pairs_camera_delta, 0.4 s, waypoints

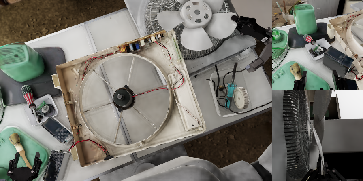R 347 -256 953, -85 -52 11, 1 -23 -97, 5. L -353 215 864, -2 -79 62, 100 -2 0, 57. Camera 1017, 0 -21 -98

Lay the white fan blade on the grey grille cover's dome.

R: position x=+2 y=+1 z=+2 rotation rx=-0.5 ry=+0.0 rz=+0.0 grip=-5 | L: position x=+0 y=+0 z=+0 rotation rx=+0.0 ry=+0.0 rz=+0.0 grip=-1
